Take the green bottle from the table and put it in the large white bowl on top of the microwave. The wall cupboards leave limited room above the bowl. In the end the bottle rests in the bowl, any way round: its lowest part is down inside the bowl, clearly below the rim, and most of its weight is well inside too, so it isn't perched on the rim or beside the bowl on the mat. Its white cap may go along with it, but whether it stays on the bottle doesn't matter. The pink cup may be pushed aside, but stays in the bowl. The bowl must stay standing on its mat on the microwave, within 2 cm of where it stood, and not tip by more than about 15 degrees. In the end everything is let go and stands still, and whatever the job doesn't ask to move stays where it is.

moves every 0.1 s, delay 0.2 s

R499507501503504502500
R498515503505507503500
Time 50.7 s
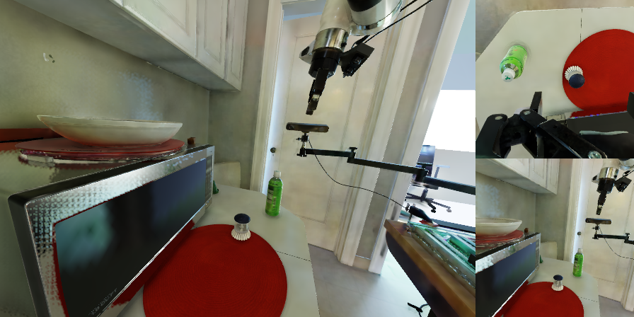C512 R558489381487599497467493406088e655398305

R499525504508511505500
R498529505510514506500
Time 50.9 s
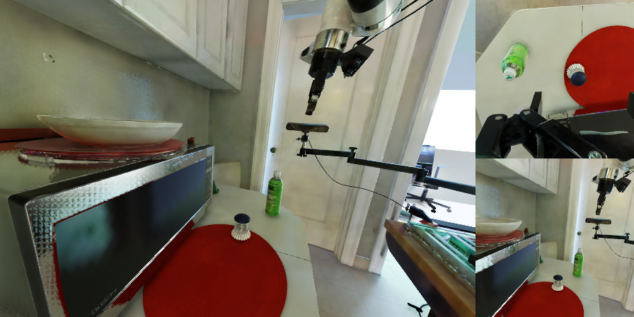C512 R557492381484599501462495408088e656398305

R498530506511514507500
R498530505511514507500
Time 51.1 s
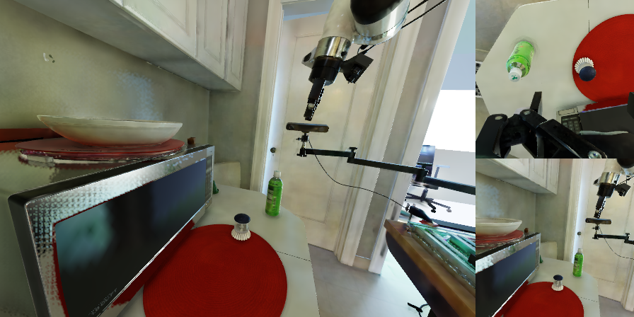C512 R556498383480598509453499412088e656398303

R498529507511514507500
R497530507511514506500
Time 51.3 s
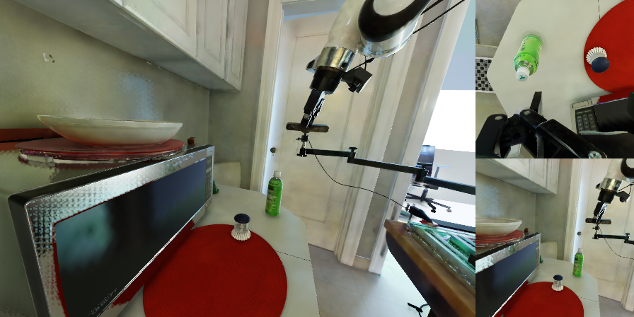C512 R556504384477595518444502417088e656398302

R496530507511514506500
R497529509511514506500
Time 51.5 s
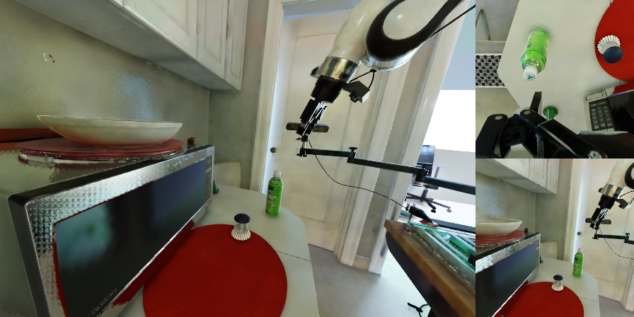C512 R555510385475593528436505424088e652398302

R498529508511515506500
R497530508510515507500
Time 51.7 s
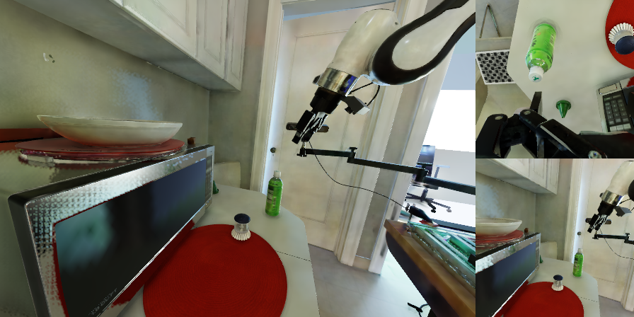C512 R555516386474589537428508431088e646398302

R497525507509513506500e470503519
R497524507508512506500e477504524
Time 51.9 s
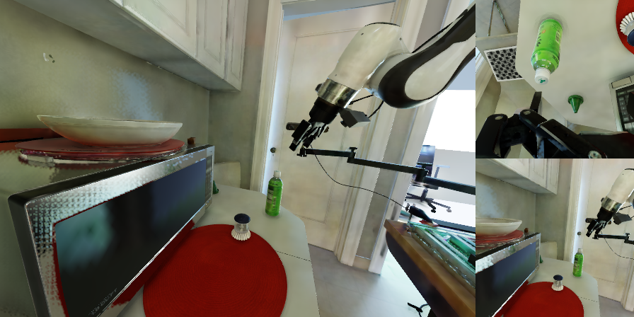C512 R555520388475586544422509438088e641398303

R498529506509513507500e480505529
R498523508508511507500e485504526
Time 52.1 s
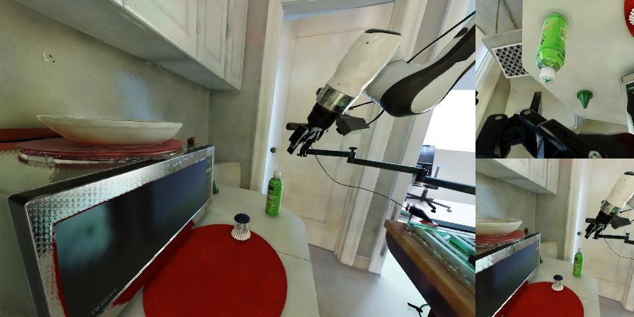C512 R554523388476584549419510443088e637398306

R496527511511513508500e484506530
R495531514513516509500e481508533
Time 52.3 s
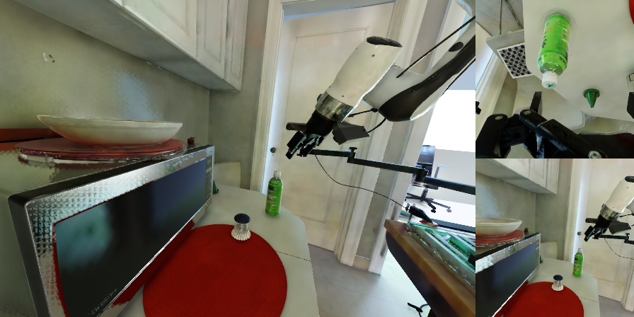C512 R554527389477581553415510448088e635399309

R494534514514517510500e478511537
R492533513514517510500e476514538
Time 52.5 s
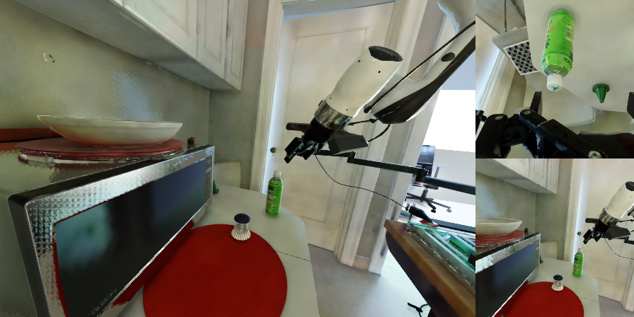C512 R555532391479577560410509457088e632400315

R493530511512515509500
R497525510509512506500
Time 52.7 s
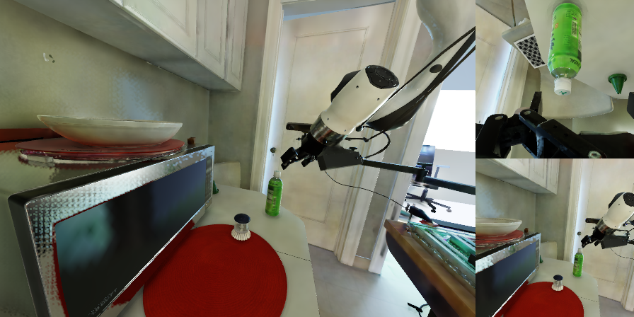C512 R553539394482569571405506470088e627403322

R497515507506508504500
R498512506504505503500
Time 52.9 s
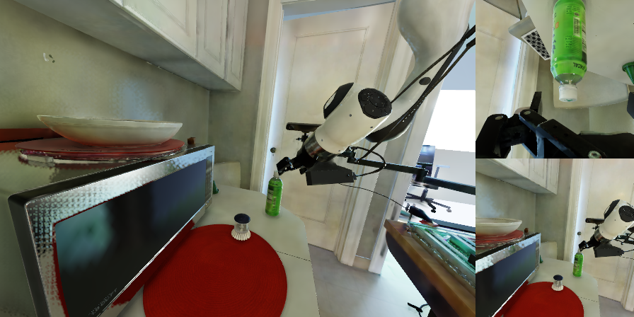C512 R553545396486563576402503480088e623406328

R498510507503503502500
R499512506502502501500
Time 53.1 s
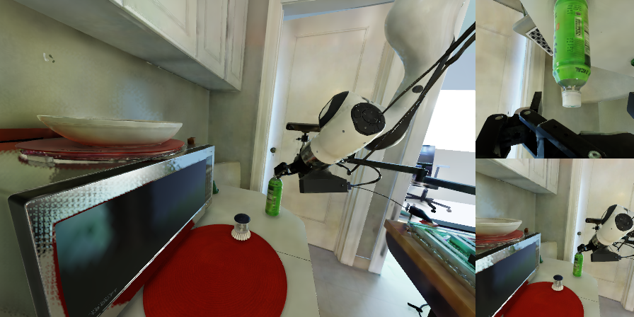C512 R552547397488561579401502484088e621408332

R498511505501502501500
R498507504
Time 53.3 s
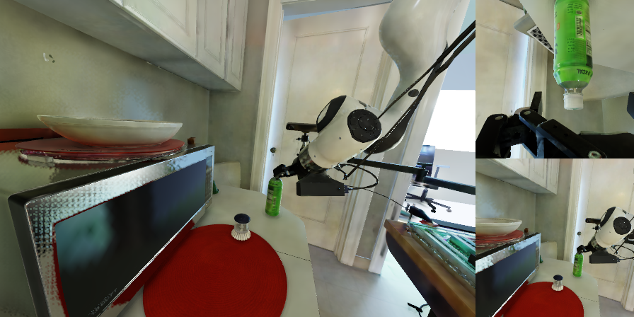C512 R553550398489559580401501485088e619410335

R499506503502501501500
R499506504
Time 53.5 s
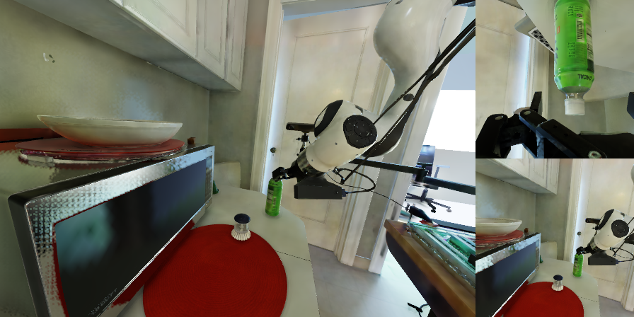C512 R552551399490559580401501486088e618411337

R499507504502502501500
R499506504
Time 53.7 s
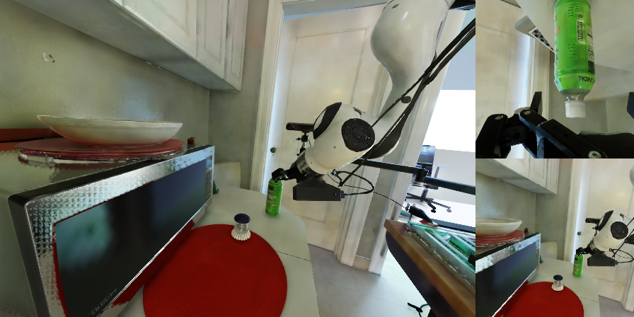C512 R552553399490558581401501487088e617412338

R499504502
R499500500
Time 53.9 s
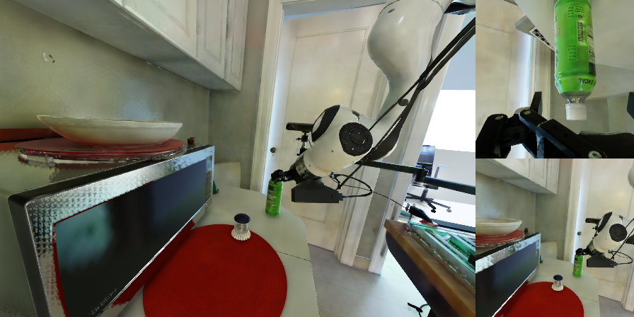C512 R552554400491557581401500489088e616413339

hold
hold
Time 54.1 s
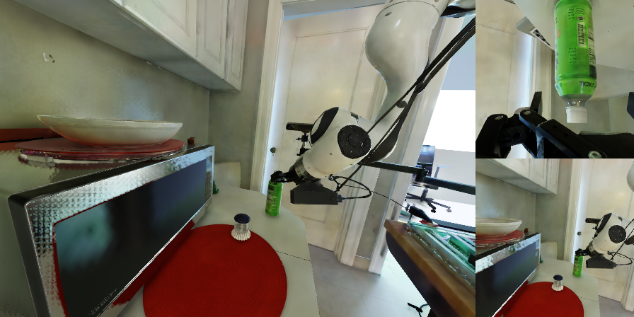C512 R552554400491557581401500489088e616414340

hold
R498508511
R497517522
R495525530
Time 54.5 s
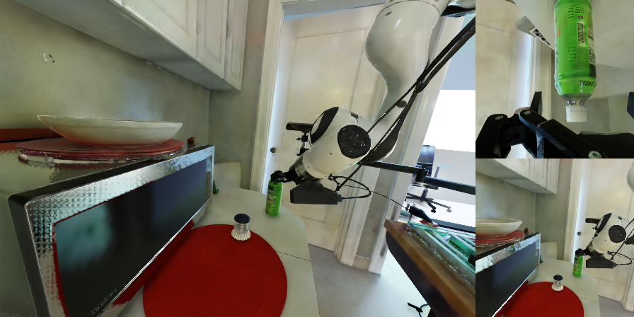C512 R552554401491557582401500489088e616415341

R494525530
R495515521
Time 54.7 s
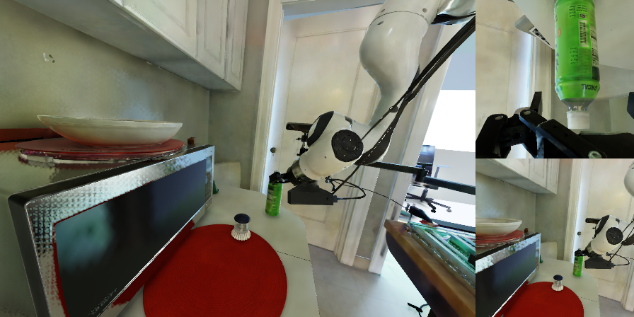C512 R551560407491557582401500489088e614418346

R496513517
R497512515e504515518
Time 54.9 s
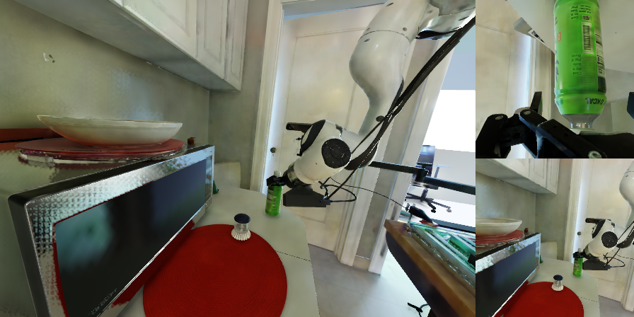C512 R550563412491557582401500489088e613422350

R497513516e505516520
R498511514
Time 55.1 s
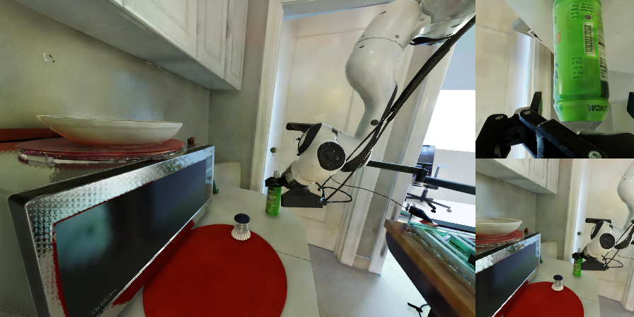C512 R550565415491557582401500489088e613425353

R498507510
R497505507
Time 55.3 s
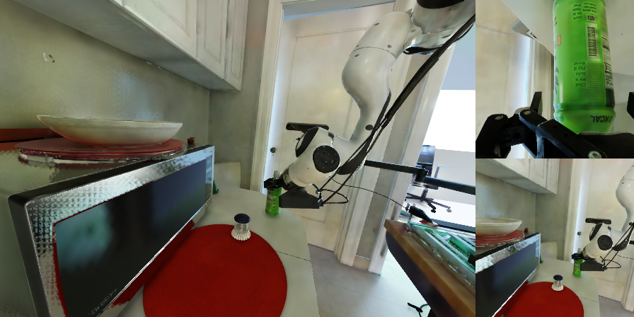C512 R550568418491557582401500489088e614428356

R499506507
R498506507e506509511
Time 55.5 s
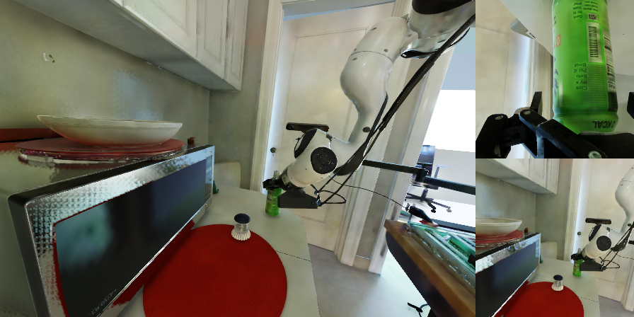C512 R549569419491557582401500489088e614429357

R498505506e507509511
R499505507
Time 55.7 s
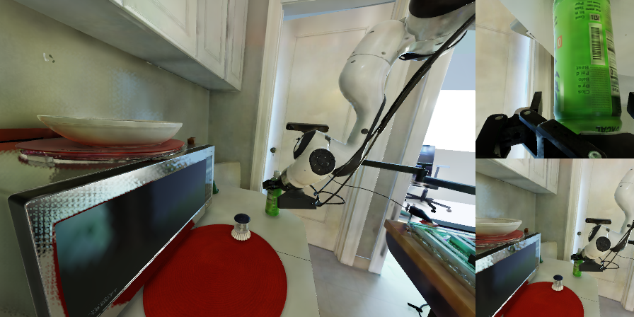C512 R549570421491557582401500489088e615430359

R499503504
R497501502500500500460
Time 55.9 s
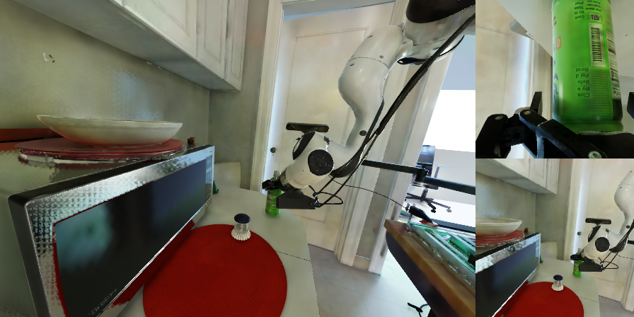C512 R549571422491557582401500489088e615432360

R499501501500500500460
R500502502500500500460e505504506
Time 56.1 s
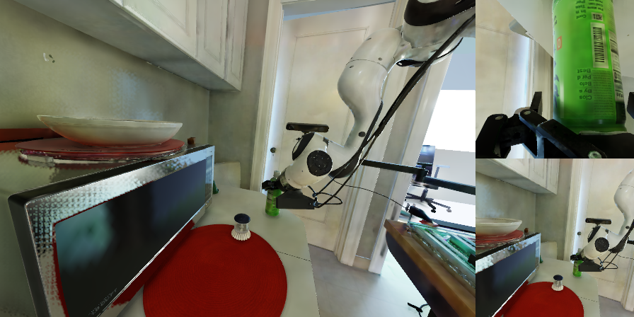C512 R549571422491557582401500489086e616432361

R500502501500500500460e505504505
R500501501500500500460
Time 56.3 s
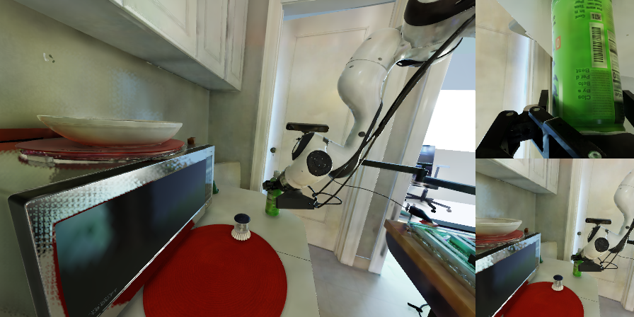C512 R549571423491557582401500489067e616432361

R500501500500500500460
R500502500500500500460
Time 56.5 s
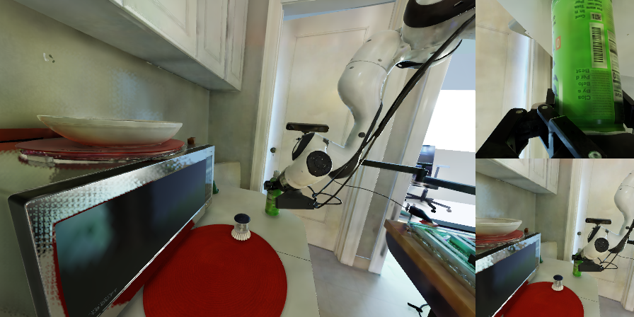C512 R549571423491557582401500489064e617433362

R500502500500500500460
hold
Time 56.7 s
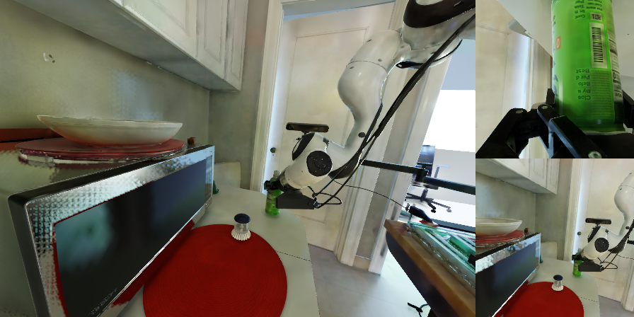C512 R549571423490557582401500488064e617433362

R500489499
R499477499498500500490
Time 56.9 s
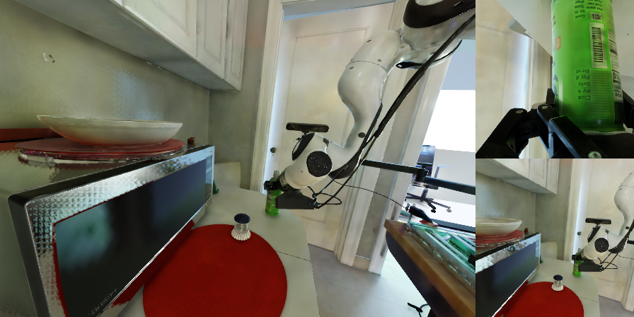C512 R549571423491556582401500488064e617433362

R497458497
R495447496499498500490
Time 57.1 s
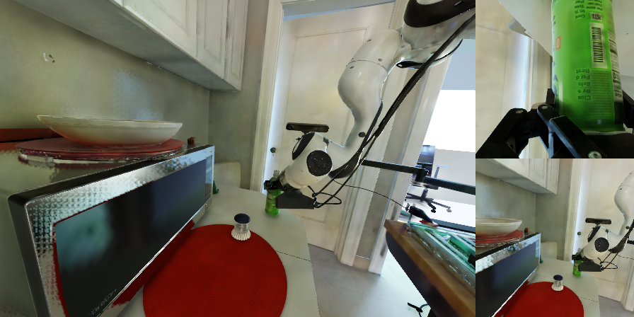C512 R548568423490557581401500488064e618430360

R492444491500494500490
R490445489500492500490
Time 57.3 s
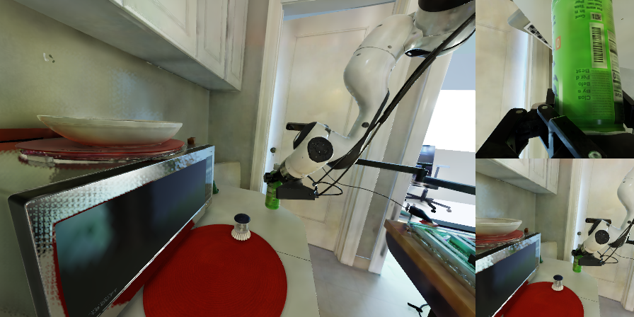C512 R547557422489558581401500487064e620423354

R487445488500491500490
R483446486500491500490
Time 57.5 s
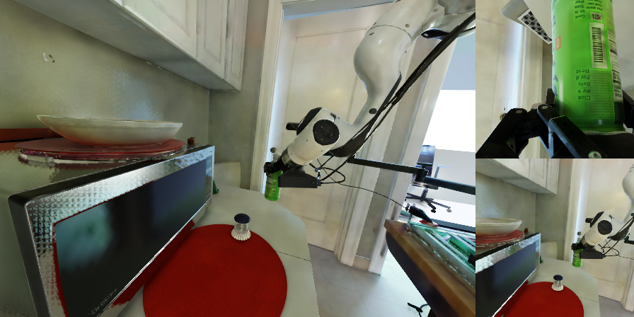C512 R544546420484558580402499481064e623416347

R480448484500491500490
R480449483500491499490
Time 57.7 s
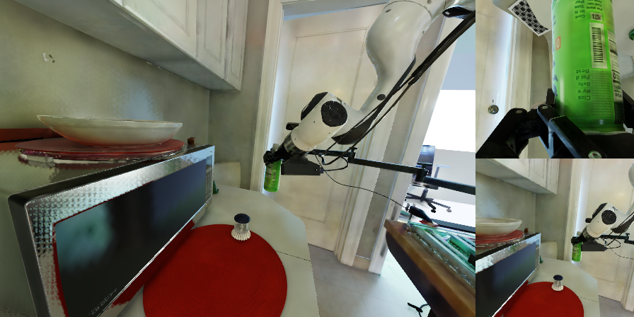C512 R540535417478557579403499474064e626410339

R477451481500491499490
R476452480500491500490
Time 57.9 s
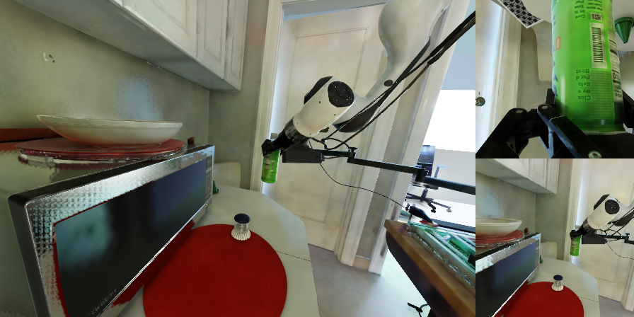C512 R535524413473557577406500467064e627406331

R473454478500490500490
R472455478500490500490
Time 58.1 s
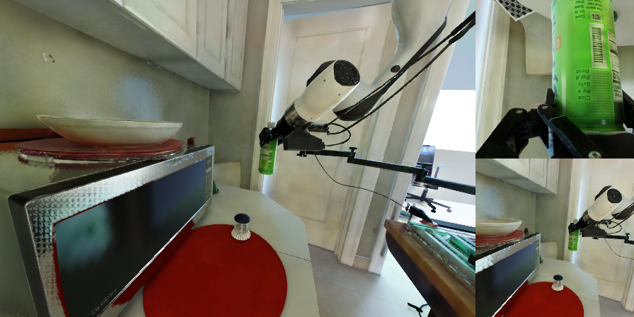C512 R530514409468557575408500461064e628403324

R470457477500491500490
R469459476500491500490
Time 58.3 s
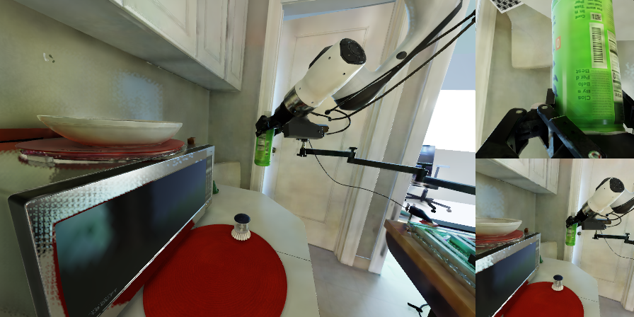C512 R524505404462557573411499454064e629401317

R467461474500491499490
R466462474500491499490
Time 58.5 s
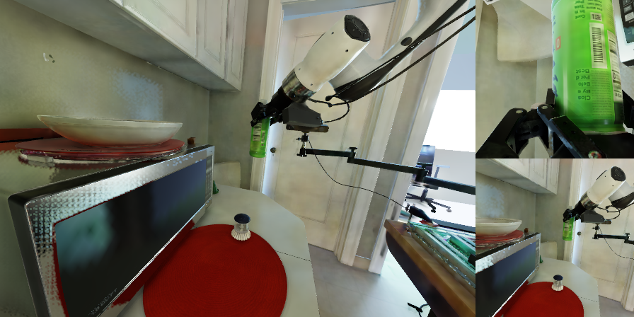C512 R517496399457557570415499448064e630400313

R464464473500491500490
R464465473500490500490
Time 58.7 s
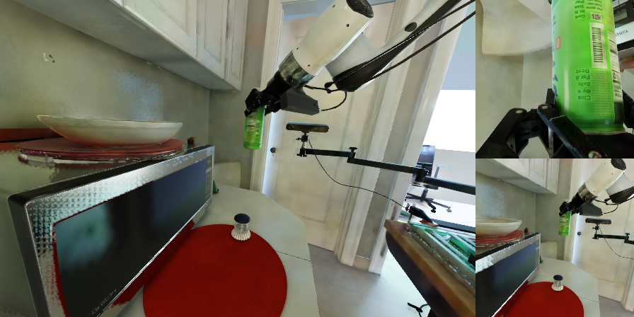C512 R510488393452557567419500442064e630400310

R463467472500490500490
R462469471499491500490
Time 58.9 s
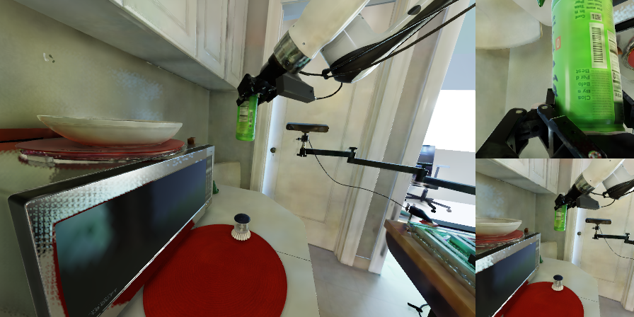C512 R502481388447557563423500436064e630400308

R470479477500494499490
R481488487500496499490
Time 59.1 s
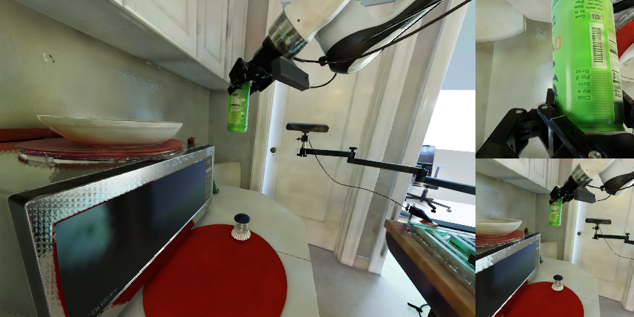C512 R494474381443557559428499431064e630400307

R489493493500497500490
R490493493
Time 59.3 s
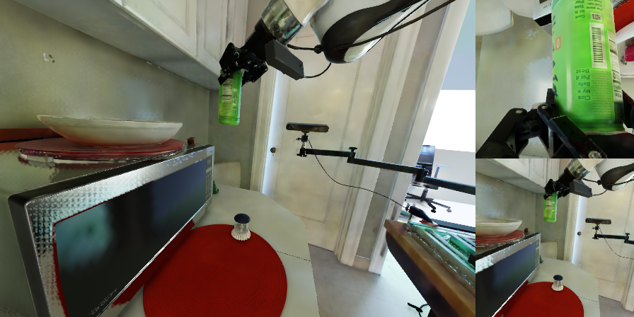C512 R490472378442557557430500429064e629400308

R491494493500498500490
R492496494
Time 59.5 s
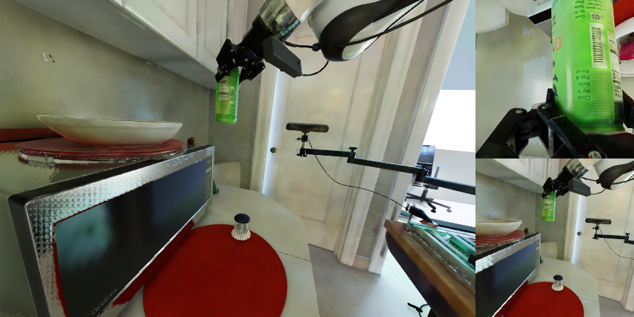C512 R488470377440557556431499427064e629400308

R494496497
R494496496500498500490
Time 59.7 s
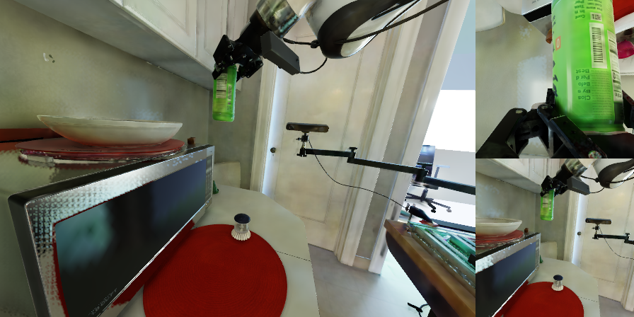C512 R487470375440557555432499427064e628400309

R494495495
R495496496
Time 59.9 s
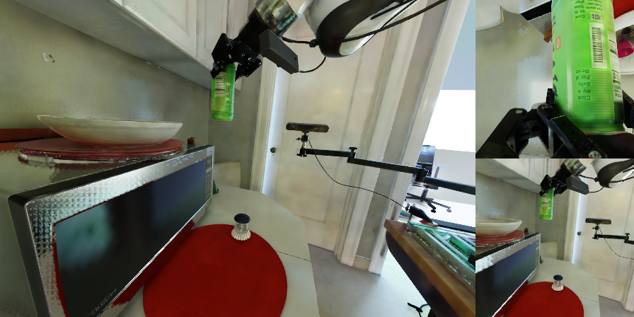C512 R485469375439557555433499426064e628400309

R496497497
R498498498
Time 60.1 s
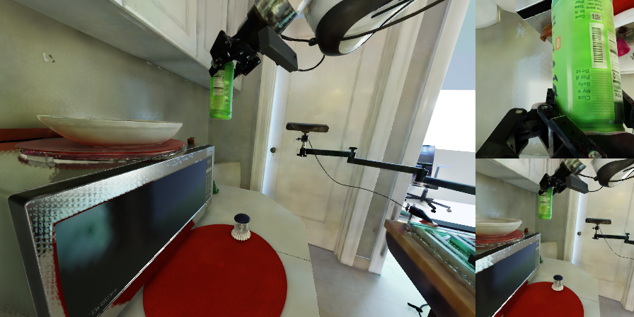C512 R485468374439557554433499425064e628400309

hold
hold
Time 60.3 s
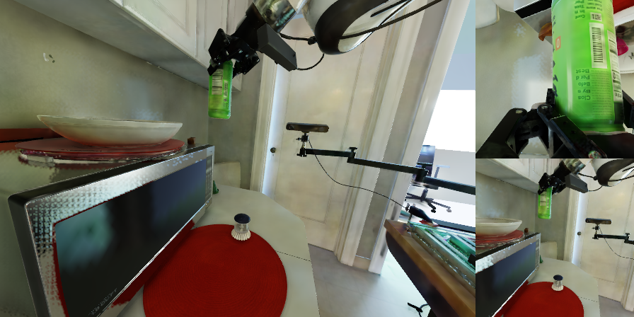C512 R484468374439557554433499426064e628400309

hold
R485499499500499500490
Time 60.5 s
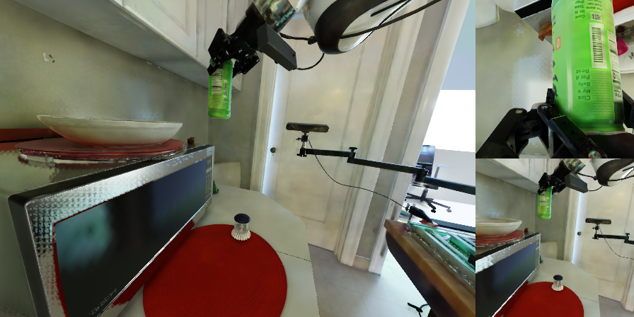C512 R484468374439557554433499425064e628400310

R471499498500498500490
R460501498500497500490
R461500499
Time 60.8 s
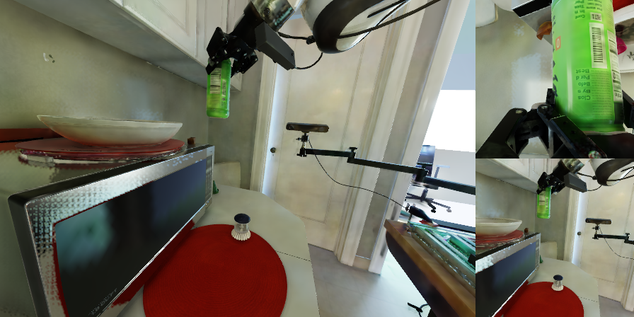C512 R479468373438558553434499424064e625402314

R463499498501498500490
R474498497
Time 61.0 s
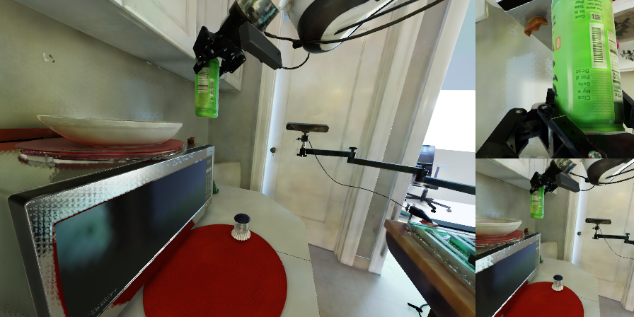C512 R471469373437558552436499423064e621404321

R474500499
R470500499501498500490
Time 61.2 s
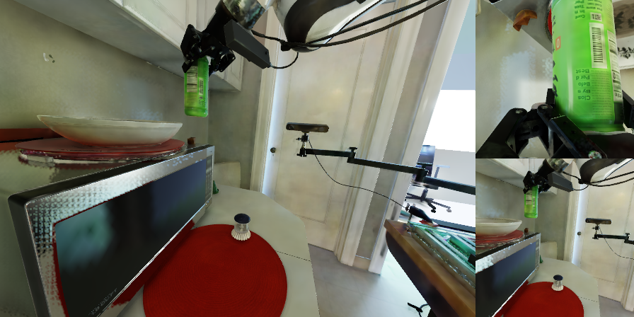C512 R465469372437558551437499423064e618407326

R461500497
R472500499
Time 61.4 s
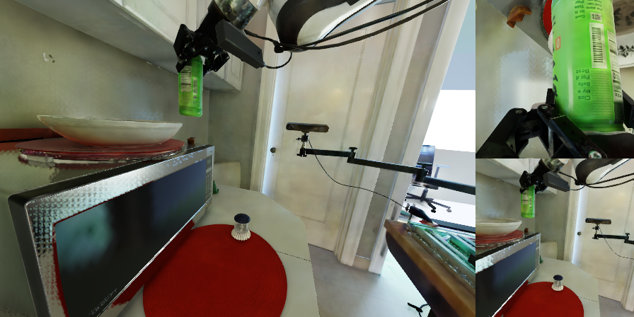C512 R459468371436558551438500422064e613410330

R474499500501499501490
R470500498501498500490
